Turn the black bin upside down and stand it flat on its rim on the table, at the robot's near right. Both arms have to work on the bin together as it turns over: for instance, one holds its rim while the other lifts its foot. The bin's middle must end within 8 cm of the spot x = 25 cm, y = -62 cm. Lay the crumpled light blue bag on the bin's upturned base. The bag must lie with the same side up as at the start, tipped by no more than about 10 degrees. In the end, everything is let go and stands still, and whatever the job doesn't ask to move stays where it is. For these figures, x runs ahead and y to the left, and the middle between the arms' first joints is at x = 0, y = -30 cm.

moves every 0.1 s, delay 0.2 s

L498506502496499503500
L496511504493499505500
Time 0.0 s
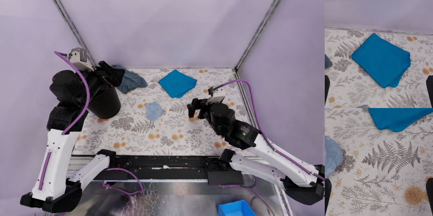C560 R538646341474529592596516522089 L448607356530506595589462474089

L490520507487497510500
L485521508484497514500
L480522508482496517500
L476524505481496518500
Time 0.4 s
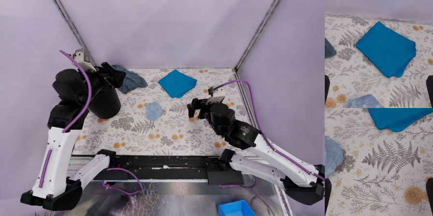C560 R538646341474529592596516522089 L447612357530516594590464478089

L475528502480496519500
L473526499480496519500
L472524499480496519500
L471525500479496519500
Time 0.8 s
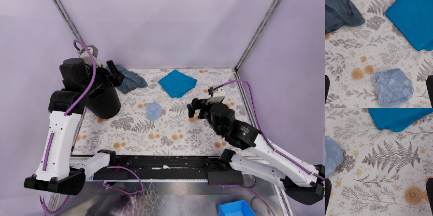C560 R538646341474529592596516522089 L441622362522540589596474488089

L472525500478497518500
L474523500479498517500
L479515498485499514500
L483511498487499512500
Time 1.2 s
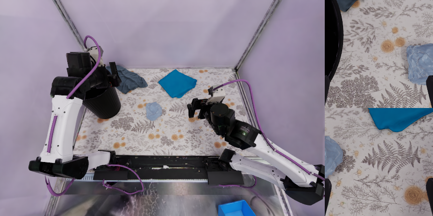C560 R538646341474529592596516522089 L434631364511562578599488496089

L486507498490500511500
L488503501491500510500
L489503502492500509500
L491501500494500507500
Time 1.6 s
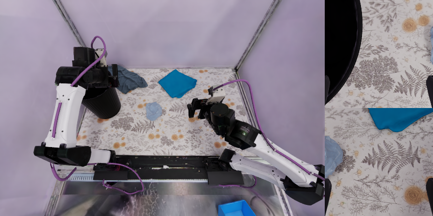C560 R538646341474529592596516522089 L431637365503574567600498498089

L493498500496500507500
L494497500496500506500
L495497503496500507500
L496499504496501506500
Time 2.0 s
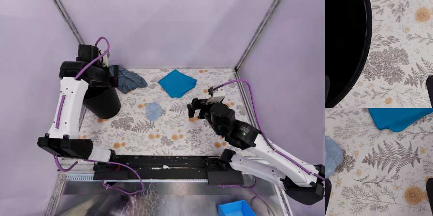C560 R538646341474529592596516522089 L428640365498580560600504498089

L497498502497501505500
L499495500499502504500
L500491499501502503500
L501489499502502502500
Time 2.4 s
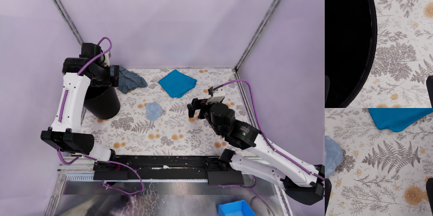C560 R538646341474529592596516522089 L427643367495583556600507499089

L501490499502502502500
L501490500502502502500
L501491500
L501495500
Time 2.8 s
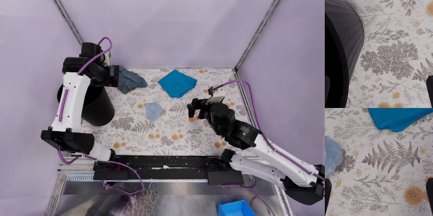C560 R538646341474529592596516522089 L427642366494583556600508498089

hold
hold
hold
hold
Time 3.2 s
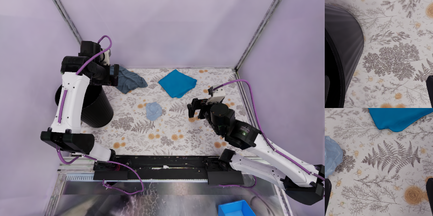C560 R538646341474529592596516522089 L427640366494582557600509497089

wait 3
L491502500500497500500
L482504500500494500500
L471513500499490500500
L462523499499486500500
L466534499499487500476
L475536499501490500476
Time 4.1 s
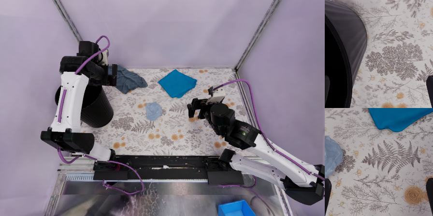C560 R538646341474529592596516522089 L423641366491583555600510501089

L485528502504494499470
L490522505506496499486
L492516507507496499489
L494514506506497499500
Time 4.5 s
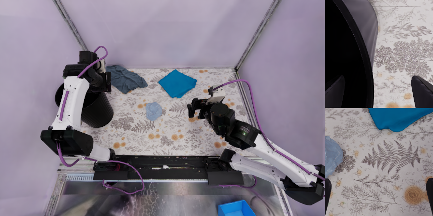C560 R538646341474529592596516522089 L417653365486586550599511508057

L495508504505497499460
L495502503505498499460
L495500501504497499461
L496500500504498499487
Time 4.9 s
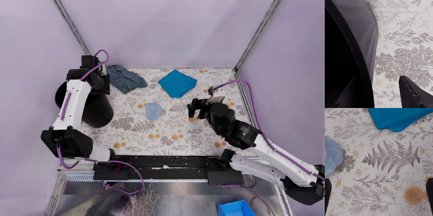C560 R538646341474529592596516522089 L416658366486585551599511509026

L497501498503498499495
L497501498503498499500
L497502499502498499500
L495496503503498500496
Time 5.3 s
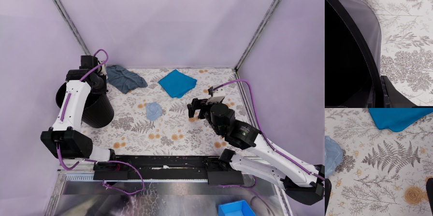C560 R538646341474529592596516522089 L416657366485584553599511510006

L493491507504498502496
L496481507504498503496
L497472507505498503496
L504466503505498503496
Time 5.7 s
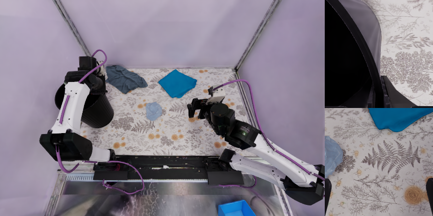C560 R538646341474529592596516522089 L415657366485583554599510512006

L510462497505499503496
L512468491504501504495
L513475488502502504496
L509478487502502504496
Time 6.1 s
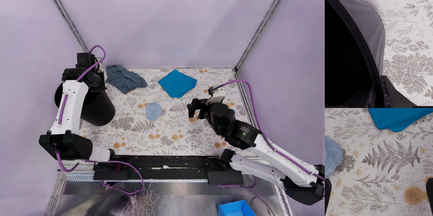C560 R538646341474529592596516522089 L417651366485581556599509513006

L505476488503502504496
L504474490505502505496
L504473491506502505496
L505473492506502505496
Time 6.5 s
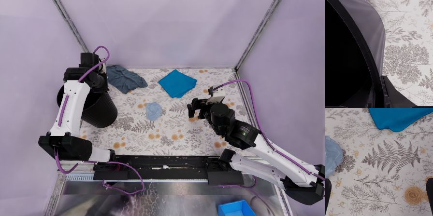C560 R538646341474529592596516522089 L420651363487583554599508511006

L504474492506502504496
L501476494505501504496
L499478496505501504496
L499479498505500504496
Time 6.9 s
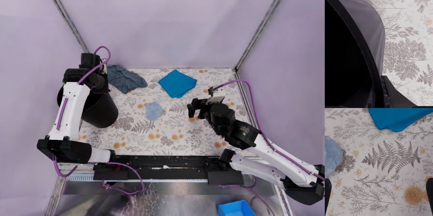C560 R538646341474529592596516522089 L422649361488582555599508508006

L499479498505500504496
L499479499505500504496
L498479499505500505496
L497481499505500504496
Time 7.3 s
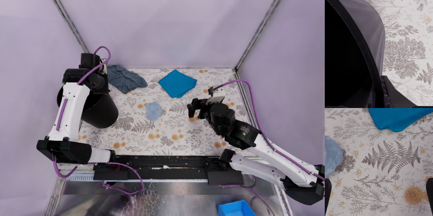C560 R538646341474529592596516522089 L423649361488583555599509508006

L497487499504500503496
L497495499
hold
L500502501
